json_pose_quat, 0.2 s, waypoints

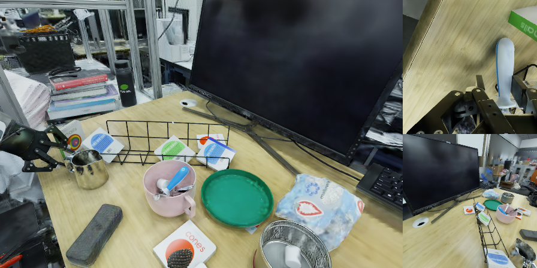R 304 294 40, 62 -7 -78, 68 53 50, 38. Camera 286 -305 447, 55 62 -55, 76 -65 3
{"arm": {"position": [0.304, 0.294, 0.040], "rotation": [0.308, 0.465, 0.820, 0.129], "gripper": 0.038}}

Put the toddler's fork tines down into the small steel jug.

{"arm": {"position": [0.319, 0.300, 0.036], "rotation": [0.316, 0.465, 0.816, 0.134], "gripper": 0.039}}
